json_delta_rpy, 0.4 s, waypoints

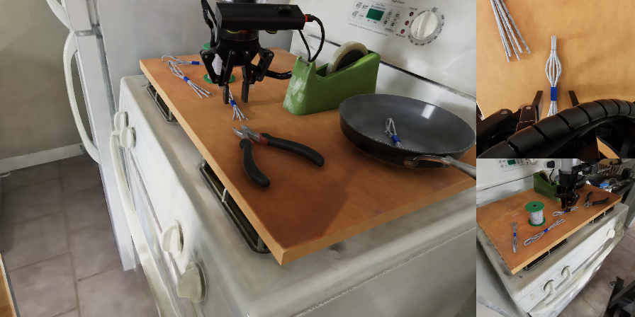R 559 82 85, 0 0 -100, 92 -40 0, 35. Camera 175 -368 336, 55 62 -56, 77 -64 5

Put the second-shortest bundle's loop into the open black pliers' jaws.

{"arm": {"position": {"x": -0.3, "y": 2.8, "z": -8.0}, "rotation": {"roll": -0.3, "pitch": 0.1, "yaw": -2.3}, "grip": 0.37}}
